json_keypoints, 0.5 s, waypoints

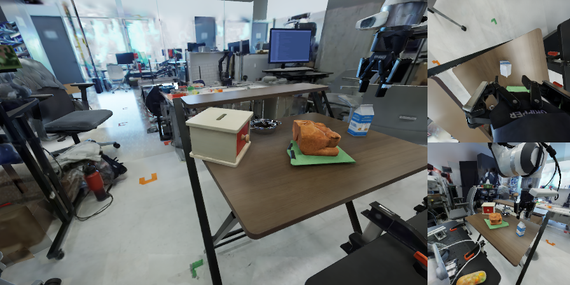R 609 -199 145, 1 1 -100, -93 36 0, 68. Camera 244 441 268, 85 -27 -45, -32 -95 -4
{"arm": {"points": [608.0, -199.4, 264.6, 649.8, -214.4, 144.8, 567.5, -182.8, 144.5]}}

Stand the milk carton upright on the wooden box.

{"arm": {"points": [613.2, -204.2, 258.7, 654.2, -219.5, 138.6, 572.0, -188.7, 138.7]}}
